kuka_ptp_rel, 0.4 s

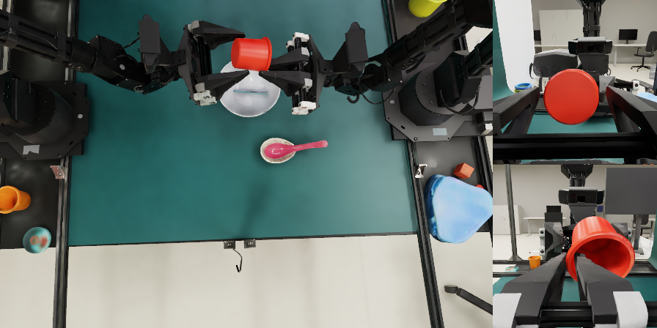R joints -1 9 61 -1 -92 1, 2 -59 228, 1 94 33, 100 -1 0, 6. L joints 3 9 45 0 -71 0, 27 -15 243, 6 -96 27, -100 -6 1, 68. Camera -276 -12 764, 19 -1 -98, -5 -100 0

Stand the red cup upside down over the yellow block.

R: GRIP(0.0)
L: PTP_REL {A1 0.11, A2 0.00, A3 -0.13, A4 0.13, A5 0.24, A6 -0.19}
L: GRIP(35.1)
